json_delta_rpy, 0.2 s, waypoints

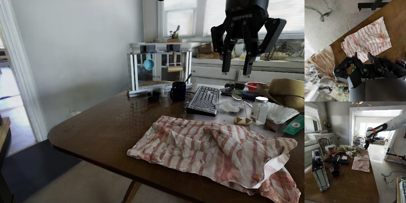R 624 -342 270, -1 -2 -100, 2 100 -3, 45. Camera 276 -529 334, 51 78 -37, 83 -55 -3

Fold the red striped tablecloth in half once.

{"arm": {"position": {"x": 2.9, "y": 1.2, "z": 2.9}, "rotation": {"roll": 1.7, "pitch": -0.8, "yaw": 0.6}}}
